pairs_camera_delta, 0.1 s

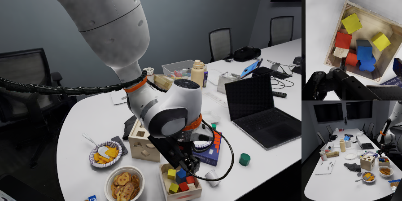R 113 244 603, 5 85 53, -53 -43 73, 76. Camera 644, -5 -84 -53

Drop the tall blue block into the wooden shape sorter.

position x=+2 y=+20 z=+13 rotation rx=+0.1 ry=+1.7 rz=+1.0 grip=-33
